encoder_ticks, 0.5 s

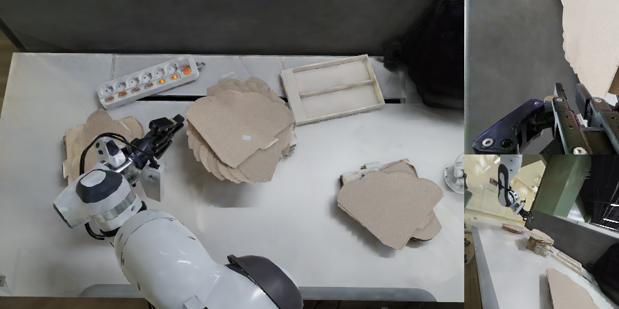R joints 38 38 7 -98 -85 104 41, 640 299 241, 72 -62 -30, -26 15 -95, 19. Camera 255 167 1193, 30 0 -95, 0 -100 0
2483,2482,2130,930,1086,3226,2509,19

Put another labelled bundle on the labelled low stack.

2460,2625,2173,1042,1045,3165,2578,19
